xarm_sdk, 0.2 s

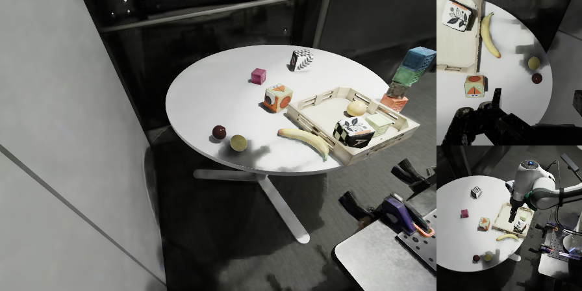R 447 135 429, 16 16 -97, -14 98 14, 86. Camera 139 529 521, 66 -25 -71, -43 -90 -7
arm.set_servo_cartesian([446.9, 134.9, 429.2, 172.1, 10.4, -173.4])
arm.set_gripper_position(850)

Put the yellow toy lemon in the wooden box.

arm.set_servo_cartesian([487.1, 158.2, 395.6, 173.3, 8.1, -173.2])
